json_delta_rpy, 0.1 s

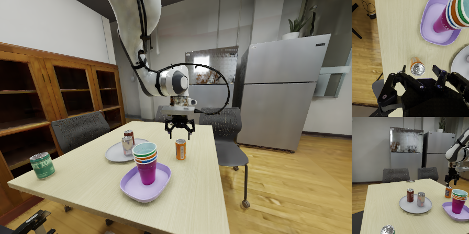R 609 -189 127, -6 -1 -100, -3 100 -1, 87. Camera 101 -292 388, 94 22 -27, 22 -97 -3

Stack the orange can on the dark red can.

{"arm": {"position": {"x": -0.3, "y": 0.0, "z": -0.6}}}
